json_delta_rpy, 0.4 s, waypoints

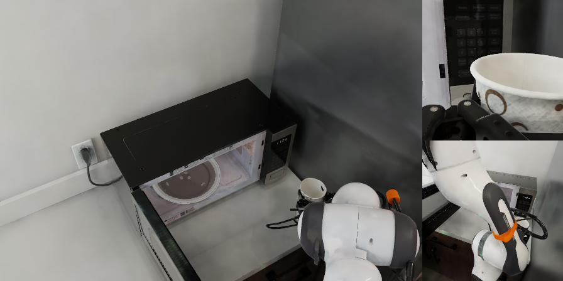R 592 -324 152, 100 -9 3, -9 -100 -1, 77. Camera -77 287 1253, 66 -25 -71, -35 -94 0

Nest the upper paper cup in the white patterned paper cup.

{"arm": {"position": {"x": 0.3, "y": -1.7, "z": -18.9}, "rotation": {"roll": -0.4, "pitch": -1.2, "yaw": 0.8}}}
